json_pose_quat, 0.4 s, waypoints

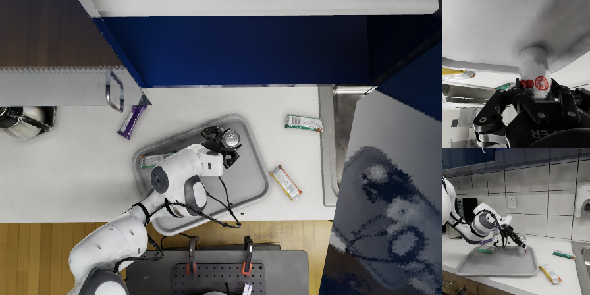R 555 -59 69, 42 -59 -70, 82 58 0, 58. Camera 360 -14 1414, 12 -1 -99, 0 -100 1
{"arm": {"position": [0.555, -0.059, 0.069], "rotation": [0.347, 0.423, 0.818, -0.179], "gripper": 0.058}}

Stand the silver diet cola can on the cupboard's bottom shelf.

{"arm": {"position": [0.555, -0.059, 0.089], "rotation": [0.345, 0.421, 0.820, -0.178], "gripper": 0.018}}
